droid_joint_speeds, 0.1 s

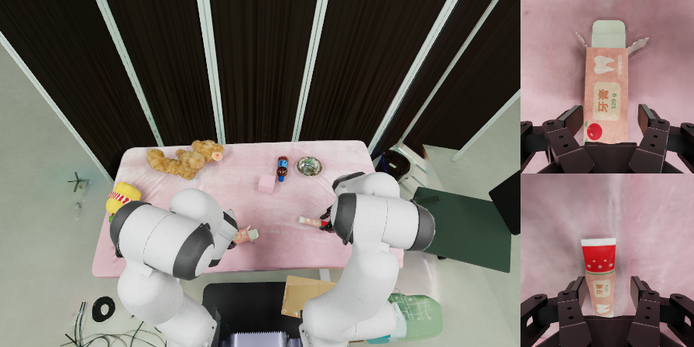R joints 3 15 -18 -144 59 137 -11, 422 -285 43, 7 50 -86, -99 16 1, 46. L joints -30 2 7 -162 -84 165 83, 333 128 48, 11 -32 -94, -94 -34 0, 58. Camera -116 16 1197, 57 0 -82, 3 -100 2

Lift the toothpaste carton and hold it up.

[-0.01, 0.03, 0.03, 0.01, 0.04, 0.02, -0.03, 0.46, 0.01, 0.06, -0.01, 0.05, -0.08, 0.00, 0.06, 0.32]
